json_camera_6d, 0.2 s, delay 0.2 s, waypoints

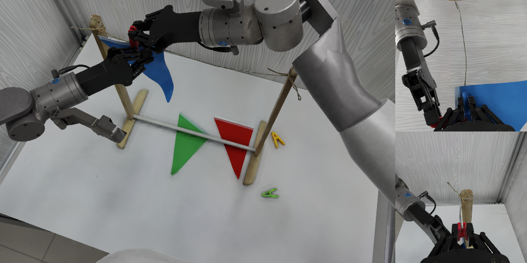R -110 -181 536, -89 -10 45, 29 -88 38, 15. L -95 -148 578, 87 -46 17, 5 42 91, 8. Camera 897, 0 -40 -92
{"right": {"position": [-0.110, -0.181, 0.536], "rotation": [-0.359, -0.468, -0.807, 0.291, -0.878, 0.380], "gripper": 0.015}, "left": {"position": [-0.095, -0.148, 0.578], "rotation": [0.487, 0.784, -0.385, 0.046, 0.418, 0.907], "gripper": 0.008}}

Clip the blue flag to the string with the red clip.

{"right": {"position": [-0.109, -0.180, 0.540], "rotation": [-0.357, -0.472, -0.806, 0.294, -0.876, 0.383], "gripper": 0.011}, "left": {"position": [-0.095, -0.149, 0.578], "rotation": [0.488, 0.783, -0.386, 0.046, 0.418, 0.907], "gripper": 0.000}}
